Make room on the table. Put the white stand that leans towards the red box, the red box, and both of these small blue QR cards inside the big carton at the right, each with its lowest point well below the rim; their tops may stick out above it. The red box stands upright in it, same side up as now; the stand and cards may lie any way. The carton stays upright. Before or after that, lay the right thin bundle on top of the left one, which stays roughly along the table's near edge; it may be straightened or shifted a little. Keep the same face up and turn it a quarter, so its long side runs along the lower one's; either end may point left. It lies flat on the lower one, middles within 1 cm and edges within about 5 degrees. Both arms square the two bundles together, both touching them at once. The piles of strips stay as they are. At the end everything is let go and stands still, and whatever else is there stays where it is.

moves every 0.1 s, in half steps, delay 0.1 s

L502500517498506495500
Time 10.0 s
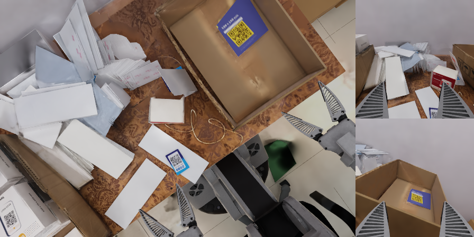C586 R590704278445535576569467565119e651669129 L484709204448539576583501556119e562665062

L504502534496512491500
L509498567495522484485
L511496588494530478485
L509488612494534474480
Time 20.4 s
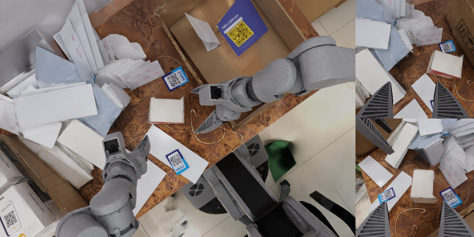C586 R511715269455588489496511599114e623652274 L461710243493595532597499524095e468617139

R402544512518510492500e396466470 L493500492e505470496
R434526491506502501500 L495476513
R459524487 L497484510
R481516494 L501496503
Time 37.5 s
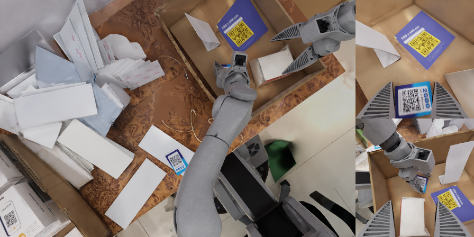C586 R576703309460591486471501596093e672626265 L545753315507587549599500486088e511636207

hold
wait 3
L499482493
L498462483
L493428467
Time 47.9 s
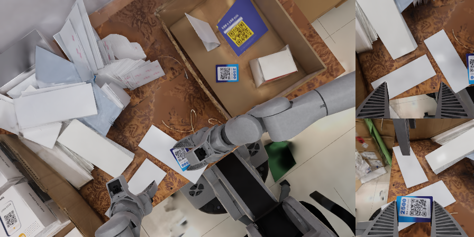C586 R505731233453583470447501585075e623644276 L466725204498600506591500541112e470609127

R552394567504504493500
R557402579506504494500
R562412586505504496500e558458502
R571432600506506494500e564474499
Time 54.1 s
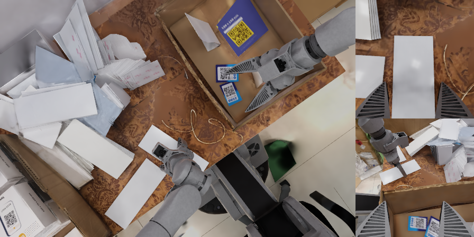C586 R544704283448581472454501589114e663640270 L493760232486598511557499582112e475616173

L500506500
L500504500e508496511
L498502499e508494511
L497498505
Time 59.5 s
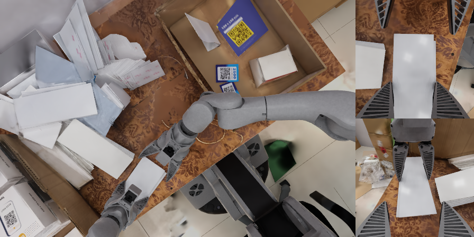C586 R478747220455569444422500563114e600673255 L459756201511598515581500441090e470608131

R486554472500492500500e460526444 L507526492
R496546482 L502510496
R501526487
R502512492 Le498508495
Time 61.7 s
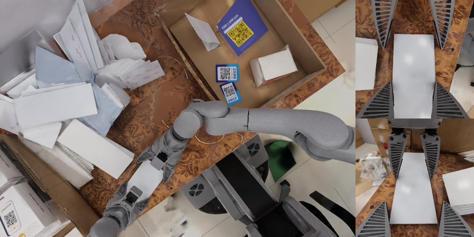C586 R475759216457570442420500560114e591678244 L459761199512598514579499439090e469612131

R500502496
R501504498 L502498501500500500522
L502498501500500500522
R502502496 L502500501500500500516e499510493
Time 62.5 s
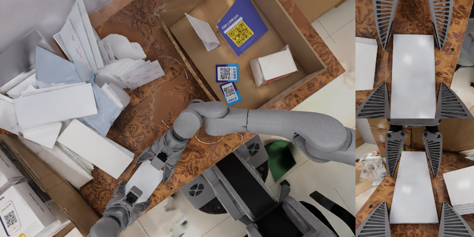C586 R474760215457570442420500560114e591678242 L460761199512598514579499439110e469613130

hold
R501502498
R500500500 L500500500
L500500500
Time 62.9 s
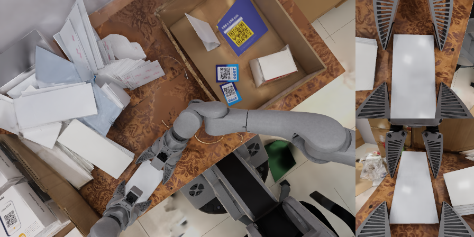C586 R474761215457569442420500560114e590678242 L460761199512598514579499439110e469614130

hold
hold
R500496500
R500494500
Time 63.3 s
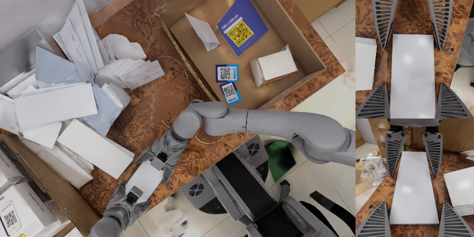C586 R474761215457569442420500559114e590678242 L460761199512598514579499439110e469614130

R499494502500500500470 L499500502500500500473
R497496505500502500470 L500500500500500500473
R497496505500502500487 L500500500500500500489
R497496505500502500491 L500500500500500500493
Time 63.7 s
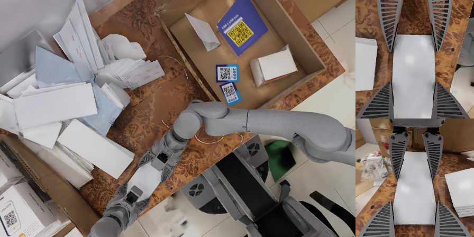C586 R475760215458569442419501559094e591678242 L460761199512598514579499439092e469614130

R497498505500502500491 L500500500500500500493
R497498505500502500491 L500500500500500500493
R497498505
R497498505
R498498504
R498498504
R498498504
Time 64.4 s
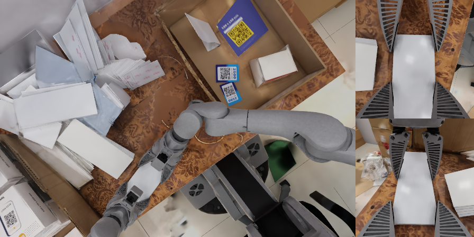C586 R475760215458570442419501559093e591678243 L460761199512598514579499439092e469614130

R498498504
R498498504
R498498504500500500517 L500500500500500500519
R498496504500500500517 L500498500500500500519
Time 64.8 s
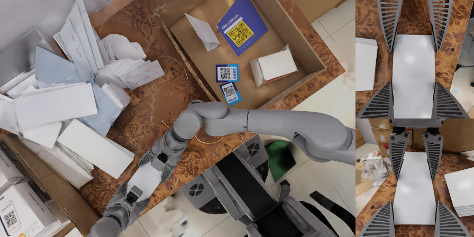C586 R475760215458570442420501559095e591678243 L460761199512598514579499439094e469614130

R498494499500500500513 L501498498500500500513
R498494495 L500496500
R501478498 L500476500
R503460499 L500456500
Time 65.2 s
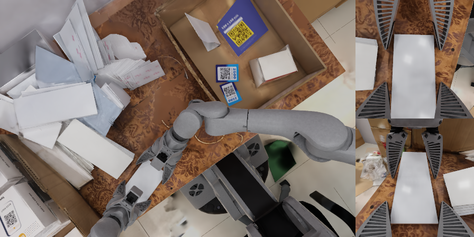C586 R475759215458570442420501560109e592677244 L460760199512598514579499439109e469613129

R525440513 L497420505495500504500
R547428526 L496394507490500510500
R572426539 L494390511488500514500
R582428545 L496400507489500512500e513458498
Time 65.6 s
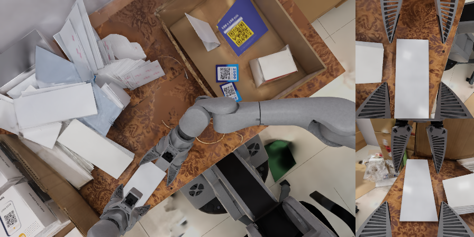C586 R481747217458569442419501559109e600674254 L460745198508599508580498439109e471607126

R574440543e581488547 L498424504491502509500e509470500
R564448537e567492532 L500448500492500507500
R553472520 L499472502
R540480515 L503490499
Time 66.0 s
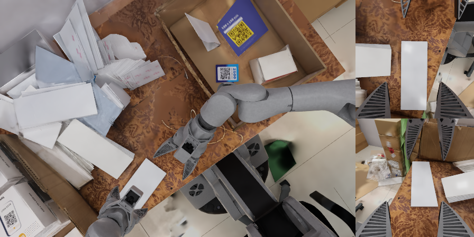C586 R494735224457570442420500560109e614671264 L459732199502600502580500439109e473600126

R521486507 L505498498
R508494502 L504500500
R504498497
hold
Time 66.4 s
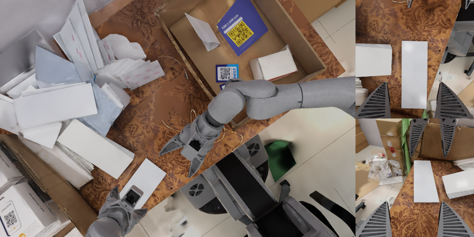C586 R498733226457570443420500560109e618670265 L459731199502600502579500439109e473599127

hold
hold
hold
hold
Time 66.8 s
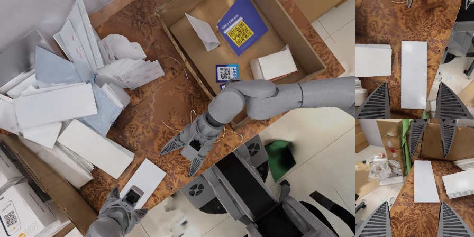C586 R498733226457570442420501560109e618670265 L459731199502600502580500439109e473599127

hold
hold
hold
hold
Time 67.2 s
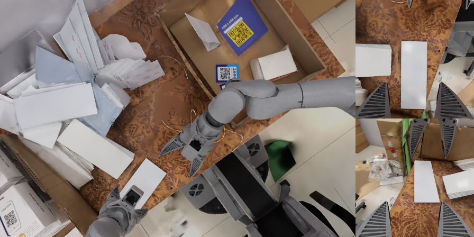C586 R498733226458570442420501560109e618670265 L459731199502600502580500439109e473599127

hold
hold
hold
hold
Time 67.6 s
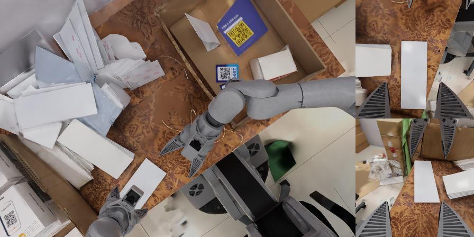C586 R498733225458570442420501560109e618670265 L459731199502600502580499439109e473599127

done
